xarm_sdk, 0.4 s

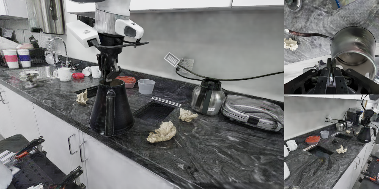R 339 -118 188, 9 24 -97, -32 -91 -26, 5. Camera 10 -465 335, 80 48 -36, 54 -84 7
arm.set_servo_cartesian([339.4, -117.9, 187.9, -165.1, -0.5, -19.2])
arm.set_gripper_position(53)

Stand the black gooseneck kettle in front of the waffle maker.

arm.set_servo_cartesian([338.1, -119.0, 184.9, -165.3, -0.1, -19.2])
arm.set_gripper_position(0)
